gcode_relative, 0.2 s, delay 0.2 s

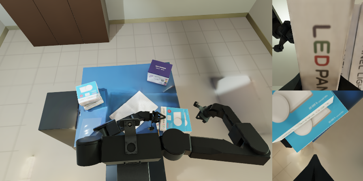R 218 -469 267, 6 34 -94, 71 -67 -20, 0. L 255 -244 206, -17 -99 -1, 0 1 -100, 37. Camera -139 -20 1330, 50 -3 -87, -7 -100 -1

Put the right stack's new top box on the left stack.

T2 G91 G1 X9.9 Y43.9 Z2.0 A0.1 B-0.1 C1.8 S34.6
